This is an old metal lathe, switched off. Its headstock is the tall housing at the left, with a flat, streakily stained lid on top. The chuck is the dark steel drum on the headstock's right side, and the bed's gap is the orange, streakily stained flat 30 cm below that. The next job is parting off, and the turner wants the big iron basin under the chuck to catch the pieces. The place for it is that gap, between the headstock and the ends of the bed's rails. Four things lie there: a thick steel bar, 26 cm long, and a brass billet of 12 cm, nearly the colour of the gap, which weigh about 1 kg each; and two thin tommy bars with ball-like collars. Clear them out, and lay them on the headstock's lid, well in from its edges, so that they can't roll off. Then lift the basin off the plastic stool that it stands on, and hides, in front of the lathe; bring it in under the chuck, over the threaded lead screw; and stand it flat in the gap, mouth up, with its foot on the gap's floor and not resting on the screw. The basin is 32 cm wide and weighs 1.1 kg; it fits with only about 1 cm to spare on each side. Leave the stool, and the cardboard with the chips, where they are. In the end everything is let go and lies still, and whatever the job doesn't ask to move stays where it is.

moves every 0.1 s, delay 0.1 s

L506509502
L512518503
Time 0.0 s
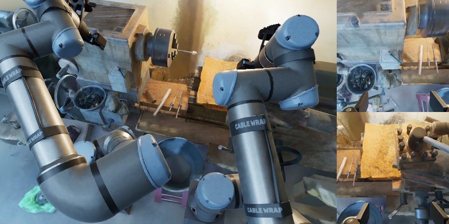C555 R576633381513588545597498476088 L425630417510588546597502475088

L524536507499501500493
L534551510499501500493
L546568513499502500486
L554580516498502500486
L561589517498502500486
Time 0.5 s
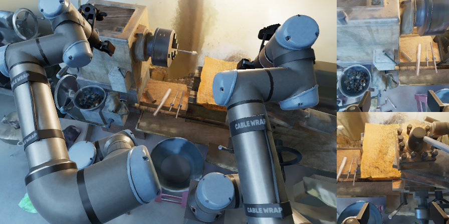C555 R576633381513588545597498476088 L432642420510588546597502474082

L564594517498502500487
L566596517498503500486
L567597517498503500488
L567598517498503500486
L567598517499503500487
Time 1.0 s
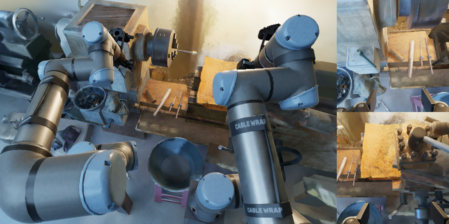C555 R576633381513588545597498476088 L451669426511589543596502471066

L567598516499502500486
L567598516499502499487
L566598517498502499487
L565599518498502500488
L562600522498502500490
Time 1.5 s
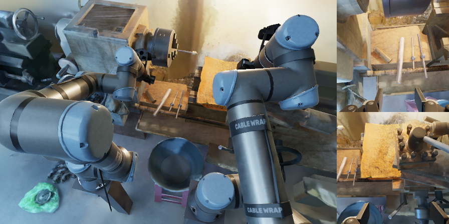C555 R576633381513588545597498476088 L469696431513590542595501469050

L559601525499502500491
L555601531499502500492
L552601536499501500493
L548601541499501500495
L544602545
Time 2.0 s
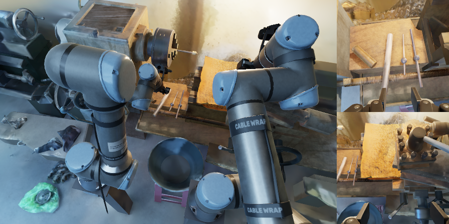C555 R576633381513588545597498476088 L489728440514591540594500467039

L540601549
L537600551
L532592548
L528584545
L522566536
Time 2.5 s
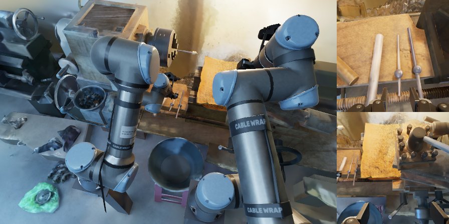C555 R576633381513588545597498476088 L501758455514591539594500467036

L516551528
L511534518
L506520511
L503511506
L501506503
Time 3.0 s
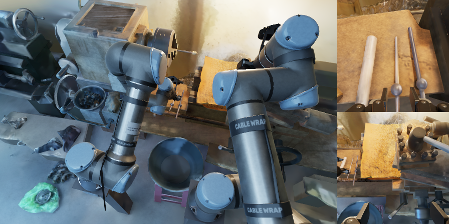C555 R576633381513588545597498476088 L505772463514591539594500467036

L501503501
hold
hold
hold
hold
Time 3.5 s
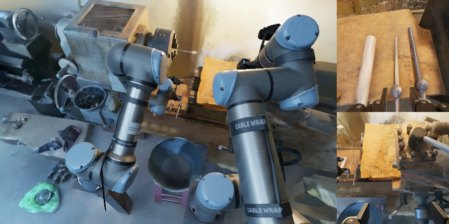C555 R576633381513588545597498476088 L506773463514591539594500467036

hold
L501508504
L502515508
L504525513
L505532516
L506537519
L507540520
L506536518
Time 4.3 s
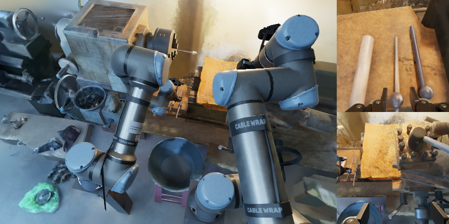C555 R576633381513588545597498476088 L507781467514591539594500467036

L505532516
L503522511
L502514507
L500507504
L500503502
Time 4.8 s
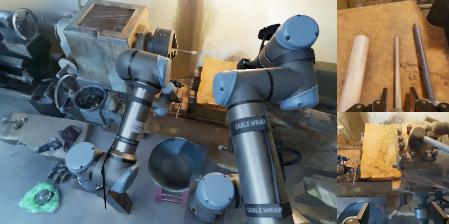C555 R576633381513588545597498476088 L509789471514591539594500467036

L499501501500500500464
L500500500500500500464
L500499500500500500464
hold
L500499499500500500476
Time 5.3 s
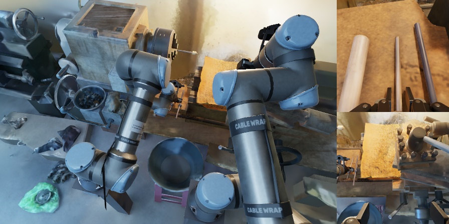C555 R576633381513588545597498476088 L509790472514591539594500467017

L500499499500500500490
L500499499500500500491
L500499499500500500491
L499493497
L498487495
L497479492
L496473489
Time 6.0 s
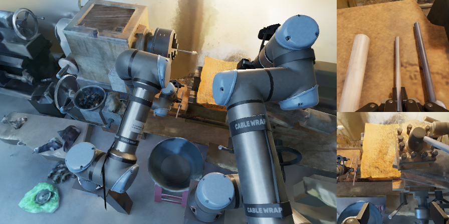C555 R576633381513588545597498476088 L508789471514591539594500467009

L496473489
L497476490
L498483494
L499490496
L500494498
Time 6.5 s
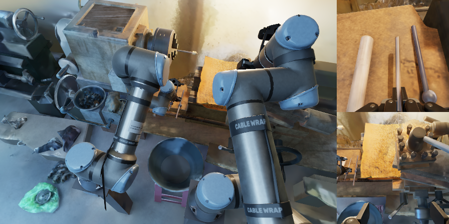C555 R576633381513588545597498476088 L507782468514591539594500467009

L500497499
hold
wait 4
L497492495
L494484489
L488467477500498500491
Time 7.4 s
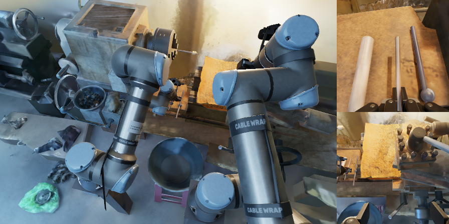C555 R576633381513588545597498476088 L507781467514591539594500467009

L483453467
L478437455501496500491
L473425447501496500491
L470417441501495500491
L468412438500495500491
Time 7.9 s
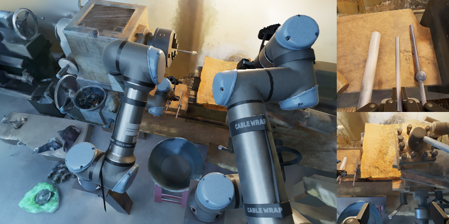C555 R576633381513588545597498476088 L503768458513591540595500469009

L465409440500494500491
L463406444500494500491
L459404451500493500491
L457402458500493500491
L454400467500492500491
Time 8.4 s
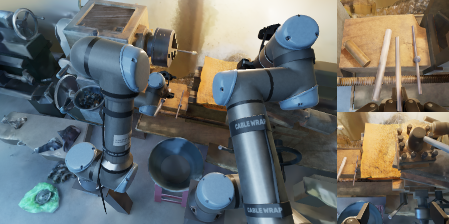C555 R576633381513588545597498476088 L492737440511591541597500475009

L451399475500492500491
L449398485500491500491
L447398492500491500491
L446398500500491500491
L445397506500490500491
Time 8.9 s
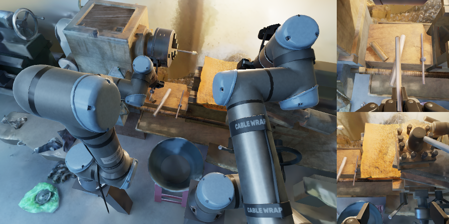C555 R576633381513588545597498476088 L479709433507591542598500482009

L445397509500490500491
L444397511500490500491
L444398513500490500491
L443398515500490500491
L441402522500489500491
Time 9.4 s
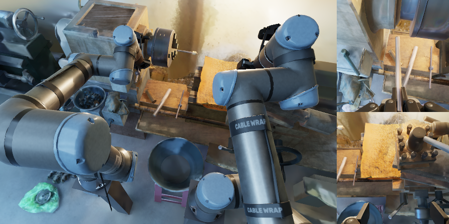C555 R576633381513588545597498476088 L462678436503591542600500493009

L438405528500488500491
L435415541500486500491
L432424552500485500491
L431441566500483500491
L431455577500482500491
